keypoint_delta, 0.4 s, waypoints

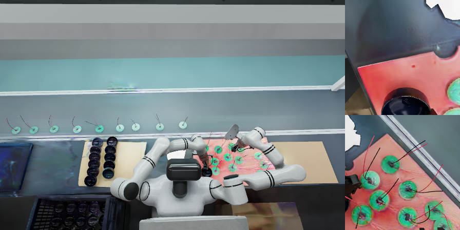R 402 1151 379, 0 99 15, 64 -12 76, 24. L 251 1285 284, 31 92 -22, 24 15 96, 1. Camera 1338, 1 89 46, 100 -1 0

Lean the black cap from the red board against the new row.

R500500500497500497503499504 L500431503499500497501501506
